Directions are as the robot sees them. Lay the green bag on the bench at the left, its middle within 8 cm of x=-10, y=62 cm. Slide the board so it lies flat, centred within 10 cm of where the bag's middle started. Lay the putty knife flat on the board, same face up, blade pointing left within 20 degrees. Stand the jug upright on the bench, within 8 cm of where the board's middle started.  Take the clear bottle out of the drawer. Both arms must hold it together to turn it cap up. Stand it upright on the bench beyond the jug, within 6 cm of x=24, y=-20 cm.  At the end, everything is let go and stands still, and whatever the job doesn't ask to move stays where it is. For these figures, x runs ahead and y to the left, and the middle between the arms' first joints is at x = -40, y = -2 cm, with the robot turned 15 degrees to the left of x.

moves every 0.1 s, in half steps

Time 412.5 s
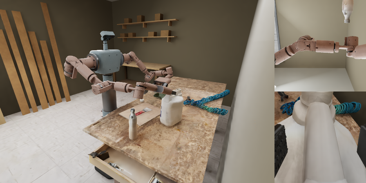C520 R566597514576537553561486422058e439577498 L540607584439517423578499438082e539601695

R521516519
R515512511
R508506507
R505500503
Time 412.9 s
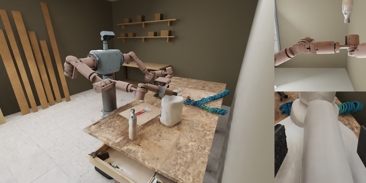C520 R569600516576537553561487422058e441574500 L540607584439517423578499438082e539601695

R502500501e503490499
hold
hold
hold
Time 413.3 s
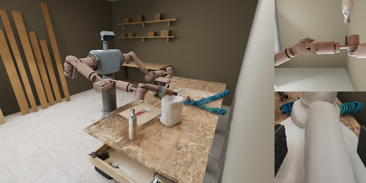C520 R569600517576536554561487422058e441573500 L540607584439517423578499438082e539601695

R500500500500500500460
R500500500500500500460
R500500500500500500475
R500500500502500501482
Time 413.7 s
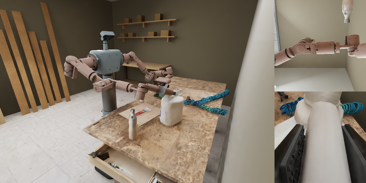C520 R569600517576536554561486422028e441573500 L540607584439517423578499438082e539601695

R500500500502500501482
R500500500499500502482
hold
hold
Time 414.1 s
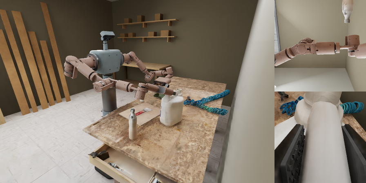C520 R569600517576537554562486422028e442572500 L540607584439517423578499438082e539601695

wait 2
R500494500
R500490500
R500480500
R500468500
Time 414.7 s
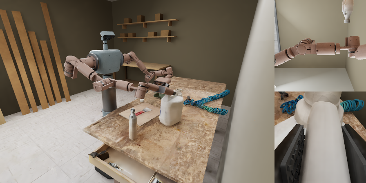C520 R568599516575539553561488422028e441572499 L540607584439517423578499438082e539601695

R491454499499496497490
R483442497499494497490
R458444492499494497490
R438448487498494496490
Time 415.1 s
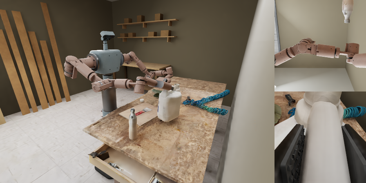C520 R564589516573538556564489424028e440573497 L540607584439517423578499438082e539601695

R414466485498492496490
R397482482498492499490
R388494478498492499490
R381500477498492496490
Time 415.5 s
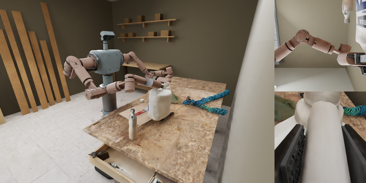C520 R543584513570538560568489428028e430587490 L540607584439517423578499438082e539601695

R380502476499492497490
R380502479498492499490
R381502477498492499490
R381500477497492498490
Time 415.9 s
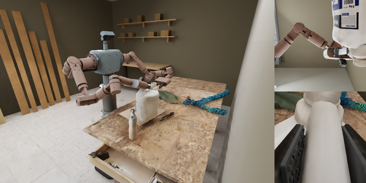C520 R514584509566538565573489433028e415599482 L540607584439517423578499438082e539601695

R380500476498494499490
R379502478499494497490
R380502479499492497490
R380502479498492499490
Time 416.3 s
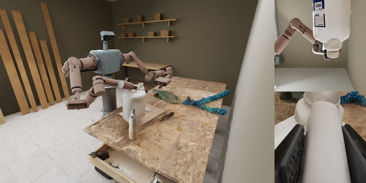C520 R488584505562538569577488437028e401605476 L540607584439517423578499438082e539601695

R380500479498494499490
R380502479498494499490e438520483
R386506477498494499490e443518487
R391506480499494497490
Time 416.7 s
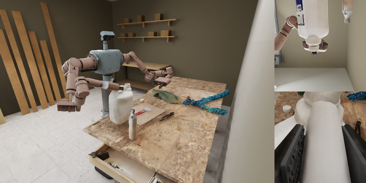C520 R463585502559538572580488441028e388609473 L540607584439517423578499438082e539601695

R405512484
R416522486
R433530489
R448534490
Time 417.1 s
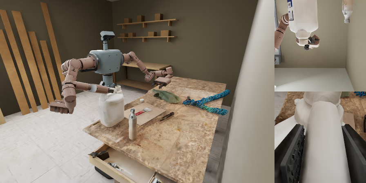C520 R446590499558538572580488442028e375613473 L540607584439517423578499438082e539601695

R466534494
R481536496
R492532498e495518520
R496528500e501514519
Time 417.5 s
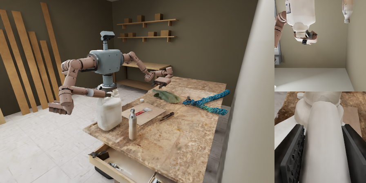C520 R442597498558539572580488442028e371617477 L540607584439517423578499438082e539601695

R500520500
R500516500
R502510501
R502506501
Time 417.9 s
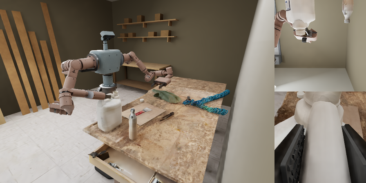C520 R442600498558538572580488441028e370619479 L540607584439517423578499438082e539601695

hold
hold
hold
hold
R501500498498498499540
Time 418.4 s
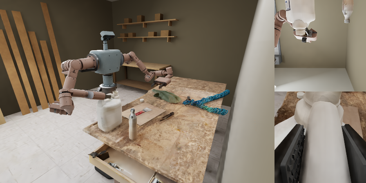C520 R442600498558537572580487442037e370619479 L540607584439517423578499438082e539601695

R501500498498498499540
R500500500500498500524
hold
R496494495
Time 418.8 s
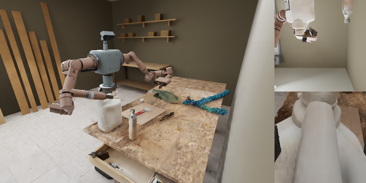C520 R443600498558537572580487442070e370618478 L540607584439517423578499438082e539601695

R491490488
R482478476
R473468466
R466460455
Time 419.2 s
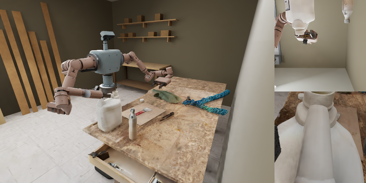C520 R438595493558537573581487442070e369614473 L540607584439517423578499438082e539601695

R461454447
R459452444
R457452443e457450450
R469466459e455460462
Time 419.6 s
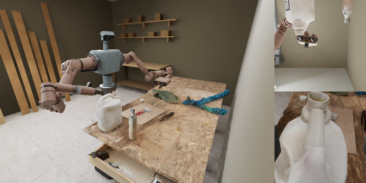C520 R430585482558537572581487442070e364606464 L540607584439517423578499438082e539601695

R480480475
R490492489
R498496496
hold
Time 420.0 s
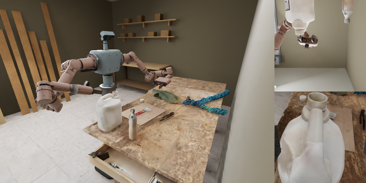C520 R428583479558537572580487442070e361603462 L540607584439517423578499438082e539601695

hold
hold
hold
hold
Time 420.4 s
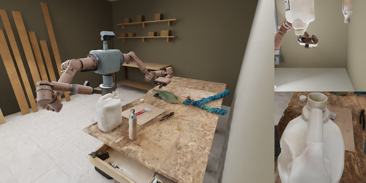C520 R428583479558537572580487442070e361603462 L540607584439517423578499438082e539601695

hold
hold
hold
hold
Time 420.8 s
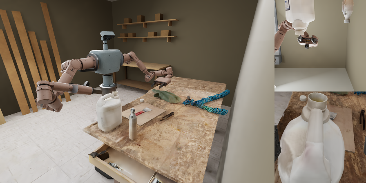C520 R428583479558537572580487442070e361603462 L540607584439517423578499438082e539601695

hold
hold
hold
hold
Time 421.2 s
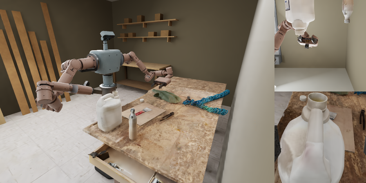C520 R428583479558537572580487442070e361603462 L540607584439517423578499438082e539601695

done
